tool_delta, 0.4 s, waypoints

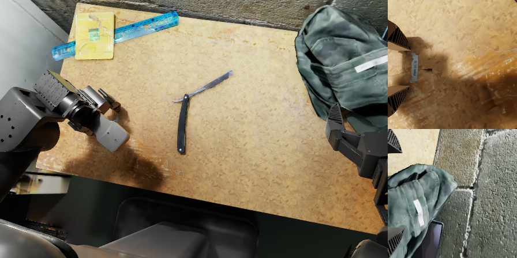R 207 630 149, -5 56 83, 100 -1 6, 94. L -322 846 172, -3 100 2, -68 -1 -74, 52. Camera 855, -12 98 16, 99 13 0

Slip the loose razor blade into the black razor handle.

L502499500500500500501
